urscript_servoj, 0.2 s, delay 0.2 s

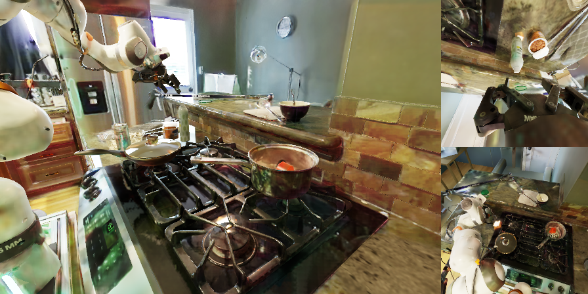R joints -89 -28 126 -102 13 154 14, 582 507 252, 56 22 -80, -38 92 -2, 87. Camera 179 -528 378, 51 78 -36, 83 -55 -1
servoj([-1.5531, -0.4800, 2.2038, -1.7820, 0.2244, 2.6792, 0.2529])
rq_move(2)

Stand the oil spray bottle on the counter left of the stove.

servoj([-1.5208, -0.4681, 2.1703, -1.8019, 0.1936, 2.6488, 0.2760])
rq_move(1)
